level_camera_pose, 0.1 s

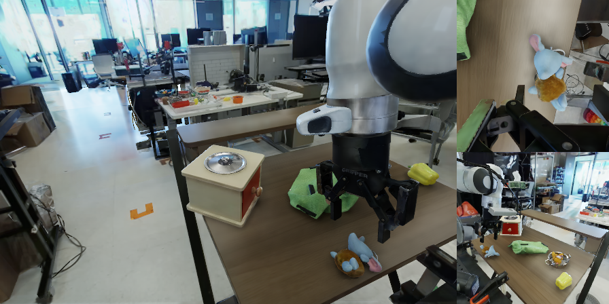R 208 289 275, 12 98 -18, 50 -21 -84, 76. Camera 370, -2 46 89, 100 3 0
R552572319512598482550479416076

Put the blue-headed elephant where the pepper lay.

R552582318511598482550479416076
